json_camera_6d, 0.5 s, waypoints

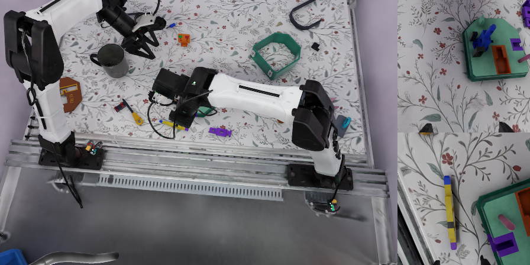R -55 -52 817, -23 20 95, 37 -88 28, 32. L -146 -265 843, 64 46 62, -16 86 -48, 53. Camera 854, 1 -31 -95
{"right": {"position": [-0.055, -0.052, 0.817], "rotation": [-0.897, -0.422, -0.132, 0.374, -0.884, 0.281], "gripper": 0.032}, "left": {"position": [-0.146, -0.265, 0.843], "rotation": [0.751, -0.209, -0.627, -0.158, 0.864, -0.478], "gripper": 0.053}}

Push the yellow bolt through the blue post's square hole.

{"right": {"position": [-0.064, -0.040, 0.828], "rotation": [-0.915, -0.374, -0.152, 0.320, -0.901, 0.291], "gripper": 0.033}, "left": {"position": [-0.146, -0.265, 0.843], "rotation": [0.751, -0.208, -0.627, -0.158, 0.865, -0.477], "gripper": 0.054}}
